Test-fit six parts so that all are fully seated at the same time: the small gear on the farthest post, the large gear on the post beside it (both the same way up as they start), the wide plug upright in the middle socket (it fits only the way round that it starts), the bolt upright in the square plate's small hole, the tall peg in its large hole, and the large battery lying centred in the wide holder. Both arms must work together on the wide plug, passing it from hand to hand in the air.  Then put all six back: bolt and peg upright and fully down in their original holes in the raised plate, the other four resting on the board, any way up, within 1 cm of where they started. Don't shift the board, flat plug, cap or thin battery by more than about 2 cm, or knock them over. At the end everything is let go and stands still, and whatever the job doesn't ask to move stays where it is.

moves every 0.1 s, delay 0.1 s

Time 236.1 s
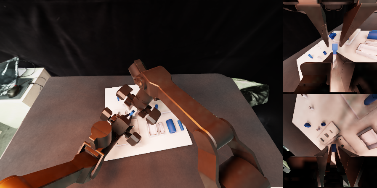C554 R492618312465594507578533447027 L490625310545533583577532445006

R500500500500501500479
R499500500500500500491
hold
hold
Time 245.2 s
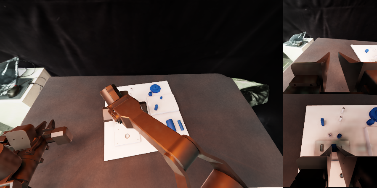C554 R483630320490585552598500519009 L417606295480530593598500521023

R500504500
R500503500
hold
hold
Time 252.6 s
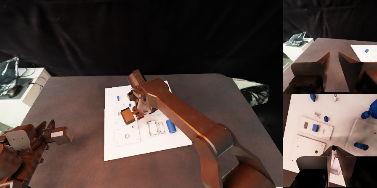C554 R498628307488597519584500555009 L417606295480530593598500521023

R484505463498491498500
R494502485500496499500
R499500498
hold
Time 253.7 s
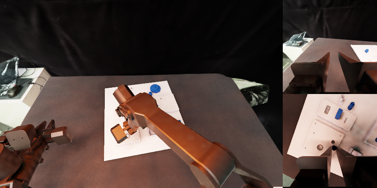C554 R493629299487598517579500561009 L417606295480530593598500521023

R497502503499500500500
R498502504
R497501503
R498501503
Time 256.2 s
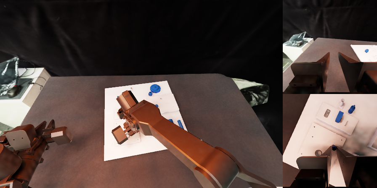C554 R492633300480595526579500561009 L417606295480530593598500521023

R500500500500500500518
R500500500500500500512
hold
hold
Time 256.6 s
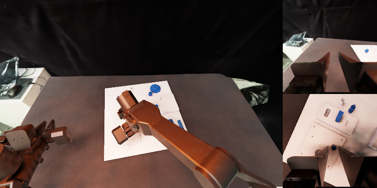C554 R492633300480595526579500561026 L417606295480530593598500521023

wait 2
R500495500
R500489500
R500486500500500500507
R500486500500500500507
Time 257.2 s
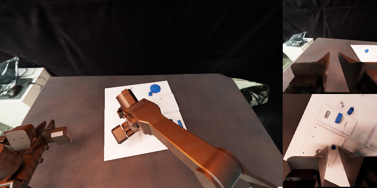C554 R492629301480595526579500561032 L417606295480530593598500521023

R500492500
R500497500
hold
hold
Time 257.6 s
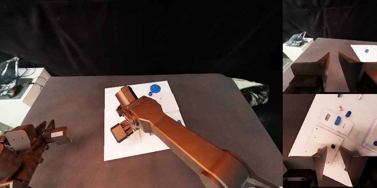C554 R492628301480595526579500561034 L417606295480530593598500521023

R506499506500502500500
R520494520498507499500
R538488537496513497500
R552485546495517497500
R559486543495518497500
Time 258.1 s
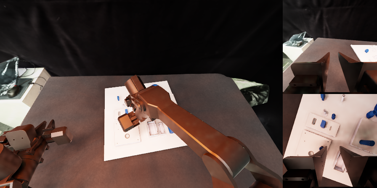C554 R505624313487596524588500548034 L417606295480530593598500521023

R555488534496516498500
R537491521497511499500
R515496508499504500500
R502499501
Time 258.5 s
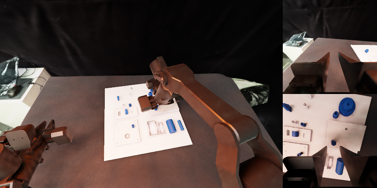C554 R521621322492597521594500534034 L417606295480530593598500521023

hold
hold
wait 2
R500506501
R500511503499501499500
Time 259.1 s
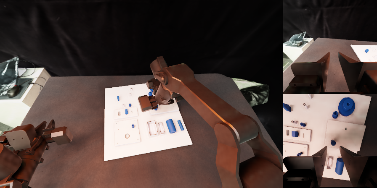C554 R521621322492597522594500534034 L417606295480530593598500521023

R500513503
R499512503
R500507502
R500507502
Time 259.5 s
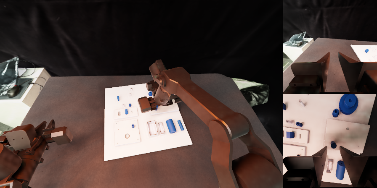C554 R521626323493598521594500534034 L417606295480530593598500521023

R499508502
R499509502
R500508502
R500507502
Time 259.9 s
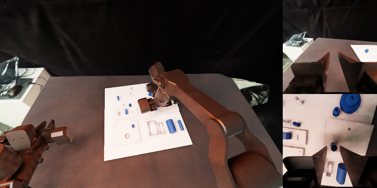C554 R520629324493598521594500534034 L417606295480530593598500521023

R499506501
R499503500
hold
R500500500500500501475
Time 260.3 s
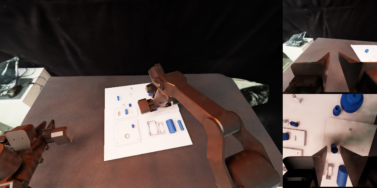C554 R520630324493598521594500534034 L417606295480530593598500521023

R501500500500500500475
R500500500500500500489
hold
hold
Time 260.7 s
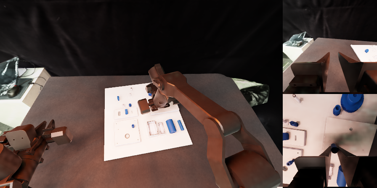C554 R520630324493598521594500534012 L417606295480530593598500521023

hold
R500496500500500500504
R500492500
R500489500
R500489500
R500489500
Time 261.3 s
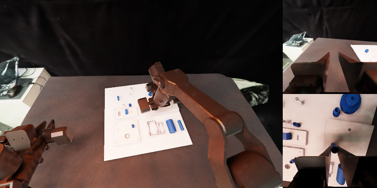C554 R520627324493598521594500534012 L417606295480530593598500521023

R500489500
R500492500
R500497501
hold
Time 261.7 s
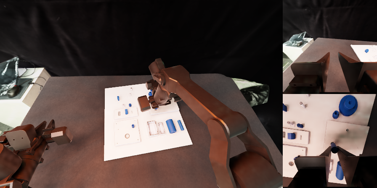C554 R520624324493598521594500534012 L417606295480530593598500521023

hold
hold
R491499493499497500500
R468496473498490499500
R445491448496482498500
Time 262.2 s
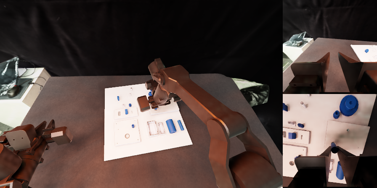C554 R516624320492598519593500538012 L417606295480530593598500521023

R433489429495477497500
R439489422494476497500
R454491429495479497500
R474494451497486498500
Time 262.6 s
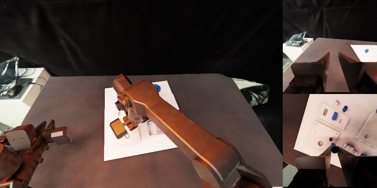C554 R491619292491599509576501565012 L417606295480530593598500521023

R490497479499494499500
R498499497
hold
hold
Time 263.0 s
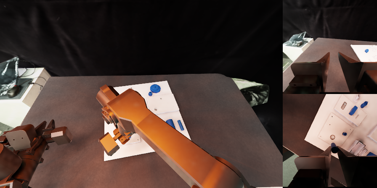C554 R489618287492599508573501569012 L417606295480530593598500521023

hold
R500508500
R500522500
R500526500
R500515500
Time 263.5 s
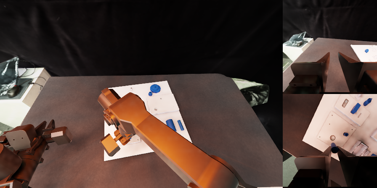C554 R489625286492599508573501569012 L417606295480530593598500521023

R500503501
hold
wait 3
R498501502
R496502503
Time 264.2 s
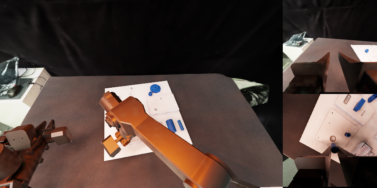C554 R489626287492599508573501569012 L417606295480530593598500521023

R496502504
R496501504
R498500502
R498501502
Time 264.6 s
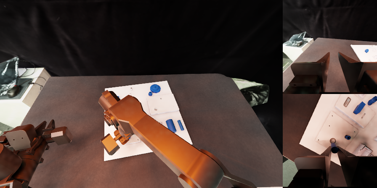C554 R487626288492599508573501569012 L417606295480530593598500521023

R497502503
R496501503
R497501503
R498501503
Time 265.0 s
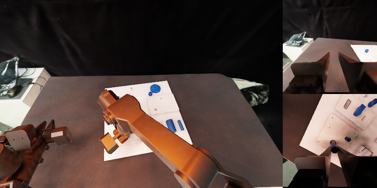C554 R486627289492599508572501569012 L417606295480530593598500521023

R499502502
R499503500
R500503500
R500503500
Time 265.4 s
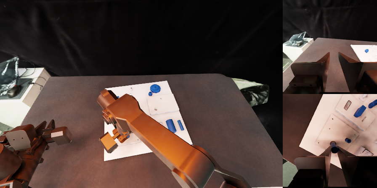C554 R486628290492599508572501569012 L417606295480530593598500521023

R499502500
R499502500
R499501501
R499500502501500500500
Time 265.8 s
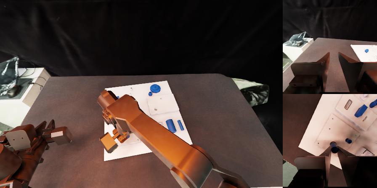C554 R486629290492599508572501569012 L417606295480530593598500521023

R500502501502500502500
R500502500504500503500
R500503499502500502500
hold
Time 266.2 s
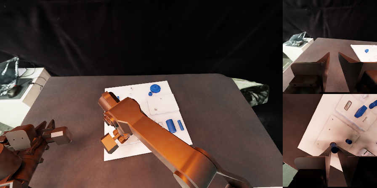C554 R486629290489599511572500569012 L417606295480530593598500521023

hold
hold
R501502500503500503500
R501505500506501506500
R501505499504500504500
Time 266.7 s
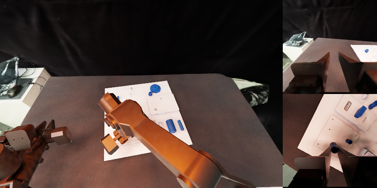C554 R486630290486598515572500569012 L417606295480530593598500521023

R501502499
R500500500500500500518
R500500500500500500518
R500500500500500500512
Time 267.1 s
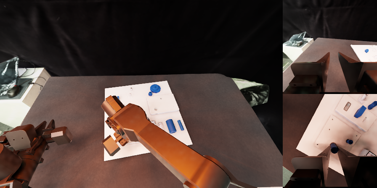C554 R486631290485597516572500569033 L417606295480530593598500521023

hold
hold
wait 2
R500496500
R500491500
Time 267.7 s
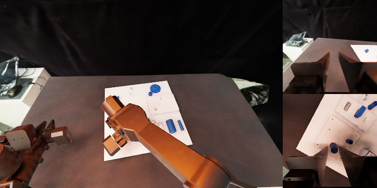C554 R486630290485598516572500569029 L417606295480530593598500521023

R500488500
R500488500
R500489500
R500489500
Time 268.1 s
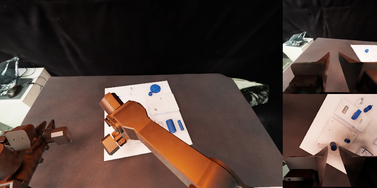C554 R486626290485598516572500569029 L417606295480530593598500521023

R500488500501500500518
R500487500501500501518
R500493500500500500507
R500497500
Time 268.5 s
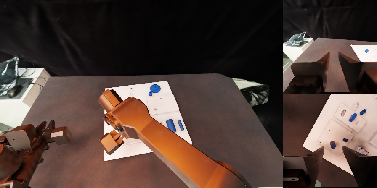C554 R486622290484597517572500569047 L417606295480530593598500521023

hold
hold
hold
R511501506499504500500
R540504519497512498500
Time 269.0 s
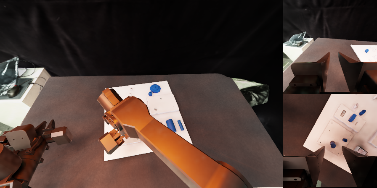C554 R487622290485597516573500568047 L417606295480530593598500521023

R575507529494523496500
R599508529493530495500
R603509518492531496500
R589507507492527497500
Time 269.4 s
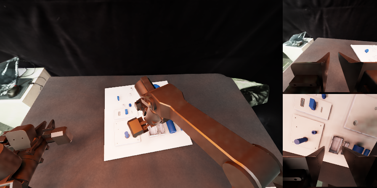C554 R522624301495599511593500537047 L417606295480530593598500521023

R558504500495518498500
R524501499498507499500
R504500499
hold
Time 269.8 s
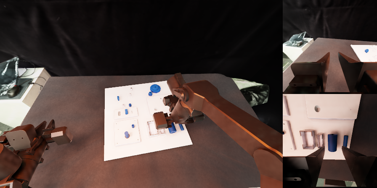C554 R537625300499600507598500522047 L417606295480530593598500521023

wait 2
R500505500
R500509500
R499511500
R499512500
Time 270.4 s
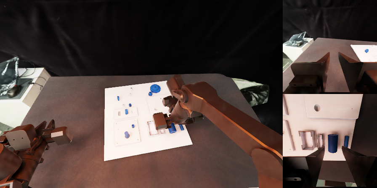C554 R537628300498600507598500522047 L417606295480530593598500521023

R499507500
R500507500
R500508500
R500508500
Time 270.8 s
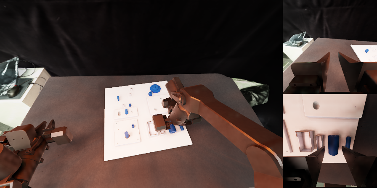C554 R536631300498600507597500522047 L417606295480530593598500521023

R500507500
R500506501
R500505500
hold
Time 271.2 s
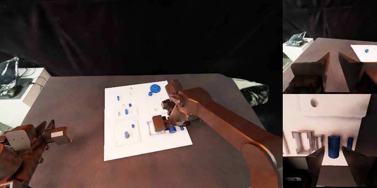C554 R536633301498600507597500522047 L417606295480530593598500521023

hold
R500500500499500501476
R500500499499500501476
R500500500500500500489
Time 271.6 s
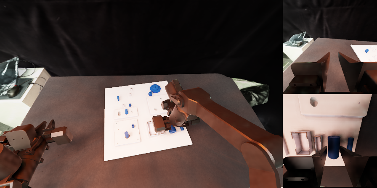C554 R536633301498600506598501522029 L417606295480530593598500521023

R500500500500500500495
R499500500500500500495
R500500500500500500495
R501496500500500500505
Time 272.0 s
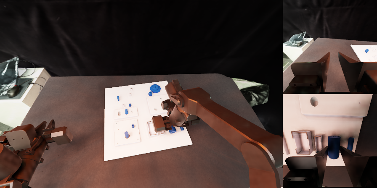C554 R536633301498600507597501523029 L417606295480530593598500521023

R500492500
R500490500
R500489500
R500490500
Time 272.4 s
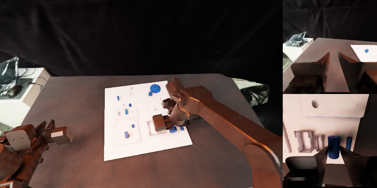C554 R536630300498600506597501522029 L417606295480530593598500521023

R500490500
R500493501
R500497501
hold
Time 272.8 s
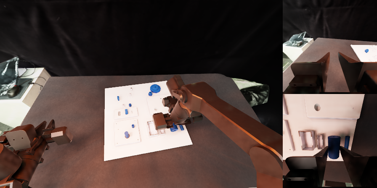C554 R536627301498600507597501522029 L417606295480530593598500521023

hold
R487499500
R457495498500502500500
R432493493500504501500
R440494491500503501500
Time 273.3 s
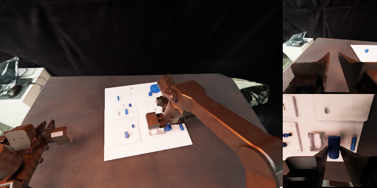C554 R521626300498600507598501520029 L417606295480530593598500521023

R472497495
R495500499
hold
hold
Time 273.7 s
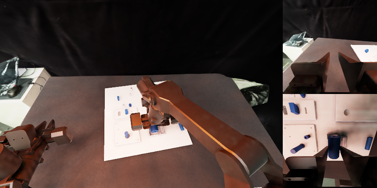C554 R515625298498600506598501519029 L417606295480530593598500521023

hold
hold
R500503501
R500506500
R499506500
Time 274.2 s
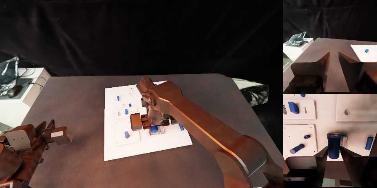C554 R514626299498600507598501519029 L417606295480530593598500521023

R499506499
R500504499499501499500
R500504499
R500504501
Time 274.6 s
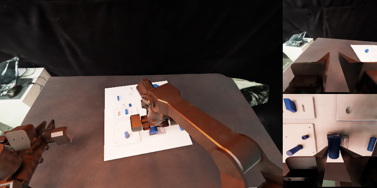C554 R515628298499600506598500519029 L417606295480530593598500521023

R500505501
R499505500
R499504500
R499503500
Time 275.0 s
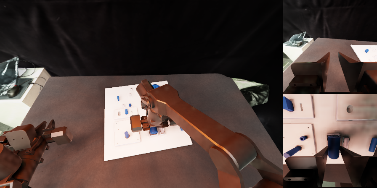C554 R514630298499600506598500519029 L417606295480530593598500521023

R500503500
R500502500
R500502500
R500502500
